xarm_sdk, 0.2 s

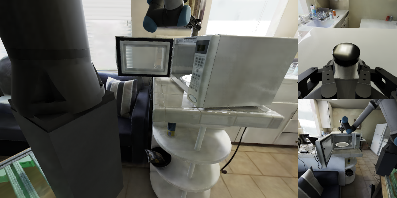R 712 -104 938, 56 -71 -43, -79 -62 0, 41. Camera -123 -258 857, 80 42 -43, 48 -88 4
arm.set_servo_cartesian([711.7, -103.5, 938.5, -179.9, -64.4, -52.0])
arm.set_gripper_position(408)

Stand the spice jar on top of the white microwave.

arm.set_servo_cartesian([707.2, -98.0, 939.5, -179.9, -64.4, -52.0])
arm.set_gripper_position(717)
